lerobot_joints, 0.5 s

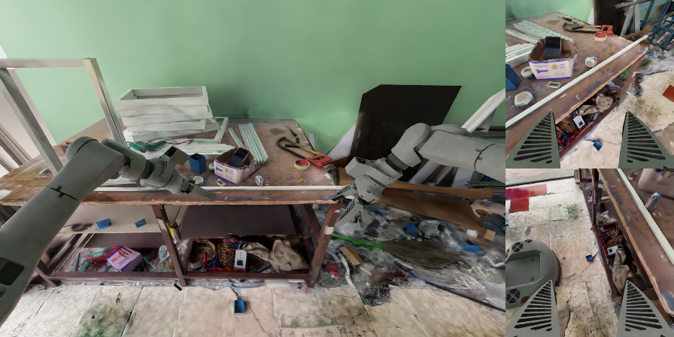R joints 21 -62 -79 -73 26 -16 71, 588 -281 129, 10 46 -88, 98 -21 0, 119. L joints 24 45 13 -104 -19 64 -45, 654 211 169, 53 -46 -71, -65 -76 0, 119. Base. Camera 49 24 655, 84 0 -54, 1 -100 1
{"right_j1.pos": 21.1, "right_j2.pos": -61.7, "right_j3.pos": -78.8, "right_j4.pos": -73.3, "right_j5.pos": 25.6, "right_j6.pos": -16.4, "right_j7.pos": 71.5, "right_grip.pos": 99, "left_j1.pos": 24.2, "left_j2.pos": 44.6, "left_j3.pos": 13.2, "left_j4.pos": -103.6, "left_j5.pos": -18.7, "left_j6.pos": 64.4, "left_j7.pos": -45.1, "left_grip.pos": 99, "forward.pos": 0.0, "left.pos": 0.0, "turn_left.pos": 0.0}

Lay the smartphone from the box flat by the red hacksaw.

{"right_j1.pos": 21.1, "right_j2.pos": -61.7, "right_j3.pos": -78.8, "right_j4.pos": -73.3, "right_j5.pos": 25.6, "right_j6.pos": -16.4, "right_j7.pos": 71.5, "right_grip.pos": 99, "left_j1.pos": 24.2, "left_j2.pos": 44.6, "left_j3.pos": 13.2, "left_j4.pos": -103.6, "left_j5.pos": -18.7, "left_j6.pos": 64.4, "left_j7.pos": -45.1, "left_grip.pos": 99, "forward.pos": 24.4, "left.pos": -3.0, "turn_left.pos": -0.1}
